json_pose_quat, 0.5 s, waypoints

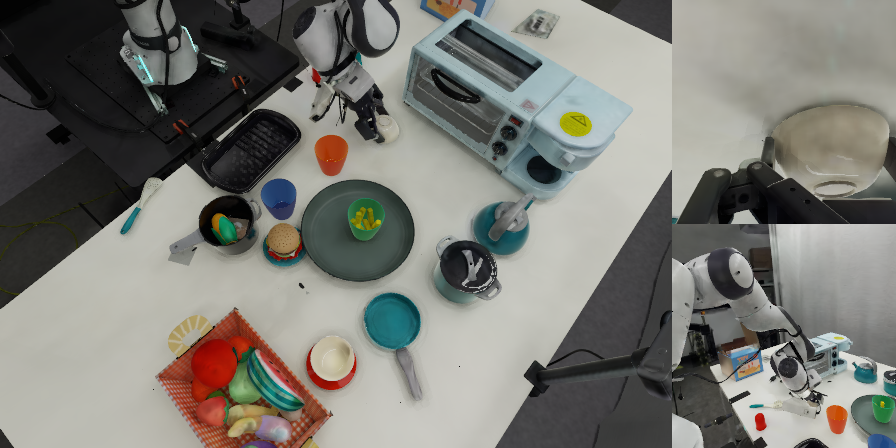R 552 224 8, 49 27 -83, -50 87 -1, 79. Camera 926 -401 880, -29 35 -89, 76 66 1
{"arm": {"position": [0.552, 0.224, 0.008], "rotation": [0.285, -0.247, 0.923, 0.071], "gripper": 0.079}}

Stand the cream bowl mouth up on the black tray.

{"arm": {"position": [0.551, 0.224, 0.055], "rotation": [0.282, -0.246, 0.924, 0.074], "gripper": 0.039}}
